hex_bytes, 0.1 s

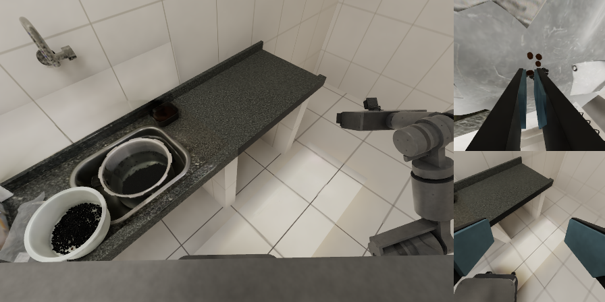R 380 463 463, -2 67 74, 100 -1 4, 82. L -633 778 46, 18 98 -5, 88 -14 46, 8. Base. Camera 816, 0 81 59, 100 1 0

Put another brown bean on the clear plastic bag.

800800800800800800000800800800800800800DE7800800800
